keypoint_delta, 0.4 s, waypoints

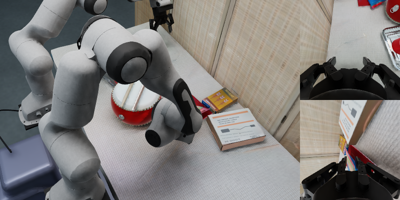R 205 942 768, 57 46 68, -24 89 -40, 27. L 88 873 1333, 21 91 -36, -87 1 -49, 85. Camera 1006, 1 73 68, 100 -1 0

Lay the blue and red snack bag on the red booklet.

R497511494505495500500510491 L500500500496500498504500502
